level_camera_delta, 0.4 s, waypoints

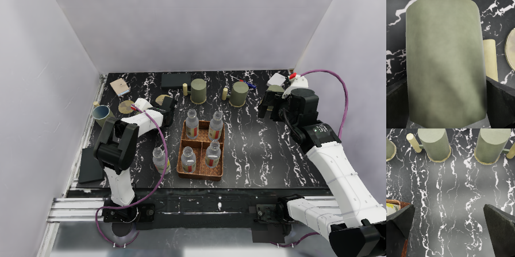R 296 595 439, -2 46 89, 100 9 -2, 90. L -207 814 521, -62 60 51, 49 -21 84, 81. Camera 853, -1 86 50, 100 1 0

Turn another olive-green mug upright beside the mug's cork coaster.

L503458499496498489459
